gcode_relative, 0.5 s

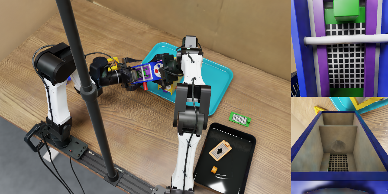R 382 66 173, -11 79 -61, -58 -55 -61, 70. L 381 122 138, 77 -62 -12, -55 -55 -64, 89. Camera -259 -285 1067, 48 29 -83, 51 -86 -1

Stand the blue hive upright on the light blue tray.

T1 G91 G1 X-0.5 Y-0.5 Z-1.1 A0.0 B0.0 C0.0 S28.6
T2 G91 G1 X-6.2 Y0.9 Z0.9 A0.0 B0.0 C0.0 S89.6
